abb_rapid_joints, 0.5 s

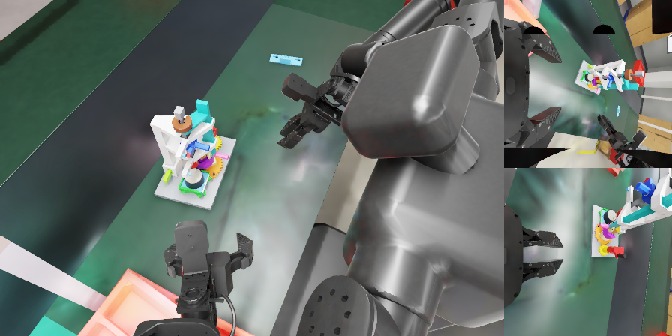R joints -57 -92 94 -150 -99 19 -48, 297 -240 88, 47 13 -87, 26 -97 0, 31. L joints -43 102 -59 -153 77 27 2, 297 137 191, 40 -58 -71, -82 -57 0, 108. Camera 101 321 886, 25 -46 -85, -88 -47 0
T_ROB_R: MoveAbsJ [-57.2,-92.4,93.6,-149.6,-99.3,18.7,-48.5], vmax, fine, tool0;
T_ROB_R: g_MoveTo 30.7;
T_ROB_L: MoveAbsJ [-42.6,102.1,-59.1,-153.4,77.4,27.5,1.8], vmax, fine, tool0;
T_ROB_L: g_MoveTo 107.8;

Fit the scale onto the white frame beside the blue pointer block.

T_ROB_R: MoveAbsJ [-61.7,-96.7,87.8,-139.9,-105.5,31.3,-37.1], vmax, fine, tool0;
T_ROB_R: g_MoveTo 32.1;
